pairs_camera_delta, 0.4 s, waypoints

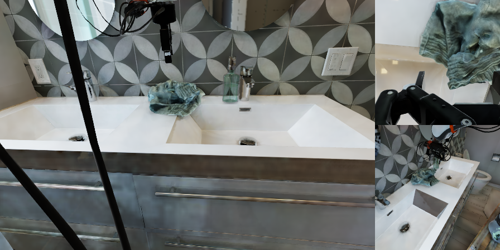R -65 -233 647, 6 81 58, -4 -58 81, 88. Camera 272, -4 -90 -44

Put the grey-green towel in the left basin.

position x=+23 y=+67 z=+102 rotation rx=+0.5 ry=+5.0 rz=+3.8
